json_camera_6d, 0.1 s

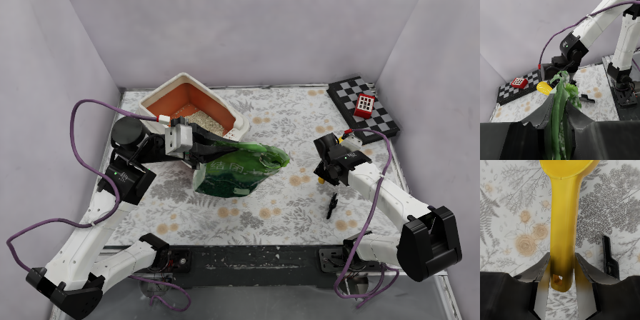R 286 46 955, 25 -4 97, 83 53 -19, 25. L -16 -29 608, 99 -8 -9, 6 98 -20, 8. Camera 957, -2 -51 -86
{"right": {"position": [0.286, 0.046, 0.955], "rotation": [0.505, -0.848, -0.160, 0.827, 0.529, -0.192], "gripper": 0.025}, "left": {"position": [-0.016, -0.029, 0.608], "rotation": [-0.108, -0.194, -0.975, 0.063, 0.977, -0.202], "gripper": 0.008}}

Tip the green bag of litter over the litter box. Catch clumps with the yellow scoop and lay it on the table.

{"right": {"position": [0.278, 0.042, 0.956], "rotation": [0.393, -0.912, -0.115, 0.919, 0.394, 0.013], "gripper": 0.000}, "left": {"position": [-0.022, -0.054, 0.596], "rotation": [-0.048, -0.001, -0.999, 0.151, 0.989, -0.008], "gripper": 0.000}}
